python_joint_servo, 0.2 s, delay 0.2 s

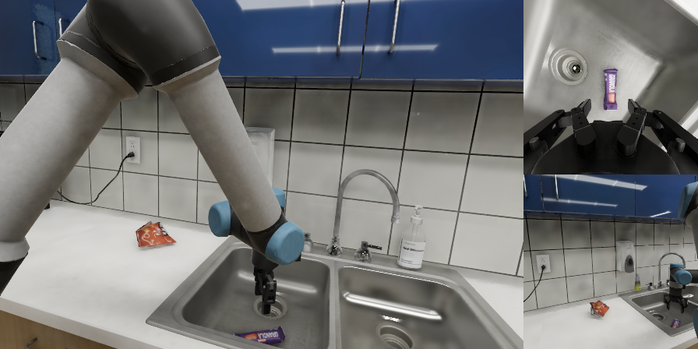R joints -216 -58 115 -147 -90 24, 509 -209 -6, -1 1 -100, -87 -49 1, 70. Camera -92 -344 435, 95 25 -16, 26 -96 6
arm.servo_j([-3.778, -1.016, 2.012, -2.557, -1.571, 0.426])
arm.gripper.move(0.070)

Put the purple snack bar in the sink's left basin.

arm.servo_j([-3.777, -1.162, 2.001, -2.405, -1.571, 0.426])
